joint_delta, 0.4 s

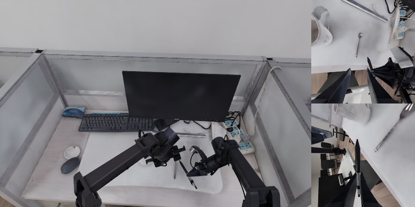R joints 11 104 85 -75 -52 -25, 294 -109 164, -22 76 -61, 44 -48 -76, 9. L joints -45 110 114 -67 -3 -62, 328 -18 221, 32 -30 -90, 22 -90 38, 41. Camera -114 0 1009, 70 7 -71, 11 -99 0

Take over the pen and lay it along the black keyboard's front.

R534457457618451706491 L531539581428583498500
